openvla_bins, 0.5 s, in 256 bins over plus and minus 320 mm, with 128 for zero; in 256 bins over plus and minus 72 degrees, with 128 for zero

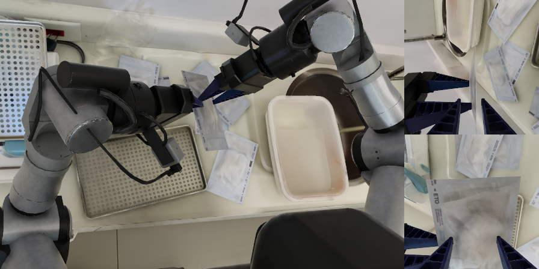R 14 -75 752, -76 34 56, 59 0 80, 53. L -14 -54 717, 61 0 79, -75 33 58, 27. Camera 852, 34 -28 -90

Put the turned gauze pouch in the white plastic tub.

138 130 134 128 128 128 30 120 128 120 128 128 128 69
